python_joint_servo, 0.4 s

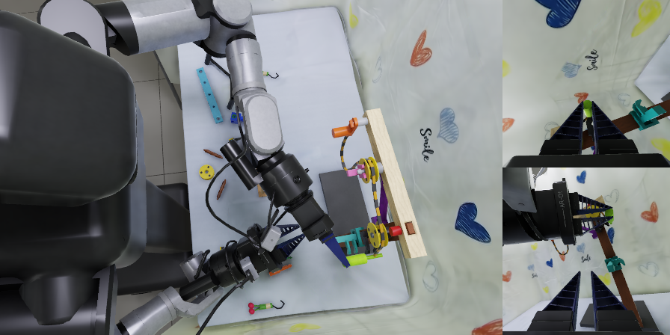R joints 8 -22 32 -90 -22 -53 -82, 371 -125 227, 85 27 45, 43 -85 -31, 22. L joints -74 37 -74 -108 -6 28 113, 427 -197 334, 45 -87 -22, 8 28 -96, 18. Camera 254 -169 970, 3 27 -96, 99 -12 0
right.servo_j([0.140, -0.383, 0.565, -1.564, -0.391, -0.919, -1.435])
right.gripper.move(0.022)
left.servo_j([-1.292, 0.650, -1.286, -1.882, -0.104, 0.487, 1.965])
left.gripper.move(0.018)

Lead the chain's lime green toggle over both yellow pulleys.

left.servo_j([-1.263, 0.636, -1.289, -1.863, -0.133, 0.473, 1.967])
left.gripper.move(0.004)
